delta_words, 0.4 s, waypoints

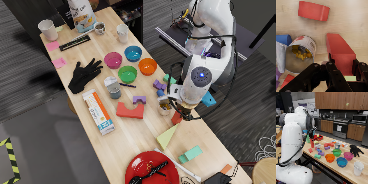R 202 824 307, 0 100 0, 37 0 -93, 29. Camera 962, -1 89 46, 100 1 0

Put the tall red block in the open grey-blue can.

R left 5 up 44 away 13 tipright 1 close 29
